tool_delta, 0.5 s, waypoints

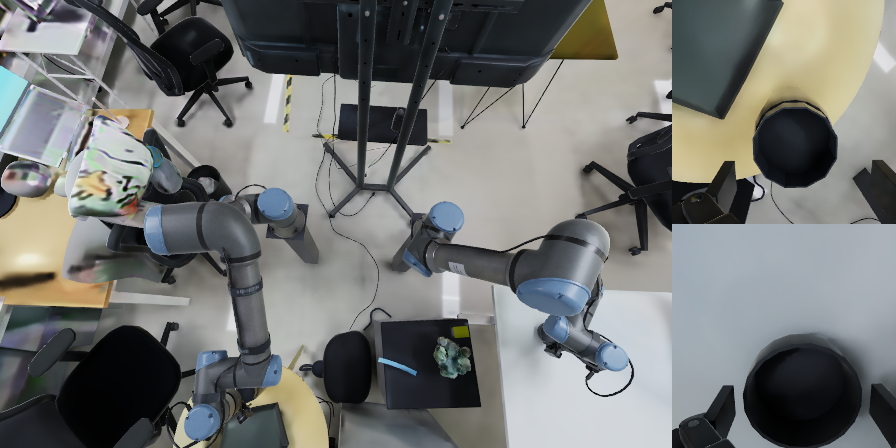R 766 1253 -79, 12 98 13, -66 18 -73, 87. L -375 1107 -258, -4 100 -3, -66 0 75, 88. Camera 2055, -5 96 29, 100 5 0

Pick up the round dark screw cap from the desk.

R499500516499500501500 L500500499500499500499
